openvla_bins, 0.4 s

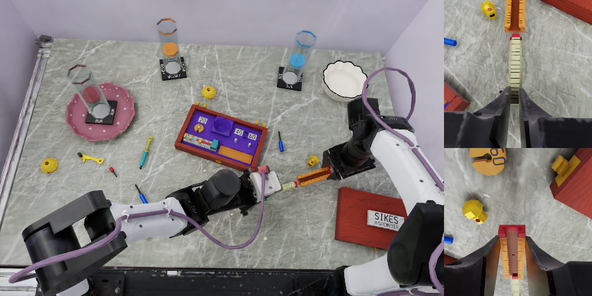R 284 60 839, 8 34 94, 31 88 -35, 27. L 112 110 801, 87 -12 49, 32 88 -35, 10. Camera 851, 5 -40 -92

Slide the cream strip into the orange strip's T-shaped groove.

128 128 128 128 128 128 38 127 128 131 129 130 129 0
